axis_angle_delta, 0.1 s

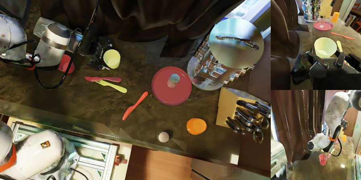R 461 -139 48, -4 -84 -53, -100 5 0, 88. Camera 146 -314 1024, 20 4 -98, 22 -98 0

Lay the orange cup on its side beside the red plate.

position: 0.2 -0.1 0.1; rotation: -0.85 0.00 -0.53 0.8; gripper: 8.7
